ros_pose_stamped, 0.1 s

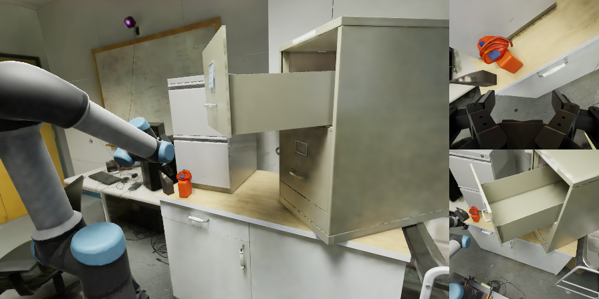R 461 239 242, 55 15 -82, -33 -86 -38, 75. Camera -228 -553 563, 81 53 -23, 54 -84 -6
pose: {position: {x: 0.4614, y: 0.2387, z: 0.2416}, orientation: {x: -0.928, y: 0.218, z: -0.265, w: 0.143}}
gripper: {position: 0.0749}

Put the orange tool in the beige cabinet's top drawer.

pose: {position: {x: 0.4596, y: 0.2393, z: 0.2359}, orientation: {x: -0.930, y: 0.218, z: -0.260, w: 0.142}}
gripper: {position: 0.0747}
